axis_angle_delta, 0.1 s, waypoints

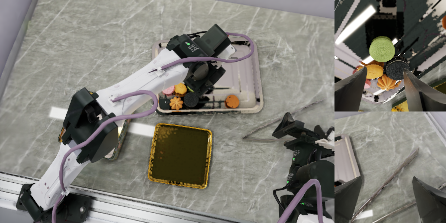R 340 -322 118, 97 -18 -18, -20 -98 -9, 83. L 419 -20 51, 23 -21 -95, -60 -80 3, 61. Camera 146 4 767, 23 5 -97, 20 -98 -1

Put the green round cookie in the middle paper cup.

right position: 0.0 0.0 0.0
left position: 1.5 -0.5 0.1; rotation: -0.02 -0.84 0.54 3.5; gripper: 6.0
